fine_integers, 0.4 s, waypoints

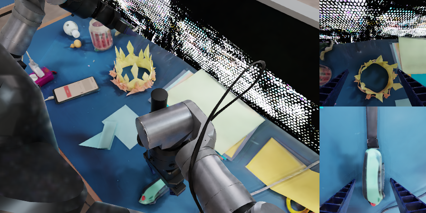R 250 -146 23, 0 0 -100, -7 -100 0, 74. L 473 264 214, 69 -13 -71, -9 -99 9, 103. Camera 67 -325 720, 41 43 -80, 72 -69 0
24978,-14587,2251,31392,-1045,31,7382,47263,26400,21415,27960,-690,11401,10340

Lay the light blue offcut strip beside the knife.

26408,-22151,11631,31378,-1056,132,7406,35011,17492,19047,29681,4436,6629,10340
